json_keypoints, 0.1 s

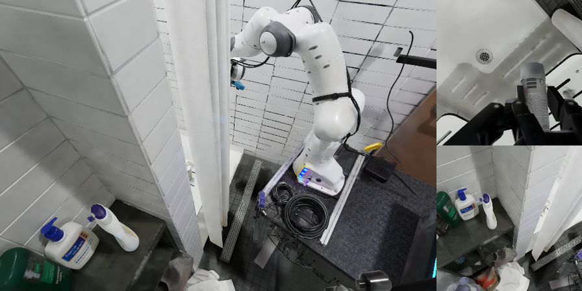R 610 -103 4, 7 24 -97, -85 52 6, 28. Camera -18 690 838, 40 -50 -76, -78 -62 0
{"arm": {"points": [601.5, -131.6, 120.4, 630.7, -115.3, 2.7, 589.9, -90.4, 5.7]}}

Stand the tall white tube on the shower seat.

{"arm": {"points": [604.7, -96.1, 32.6, 622.6, -47.2, -75.9, 603.5, -40.8, -74.3]}}
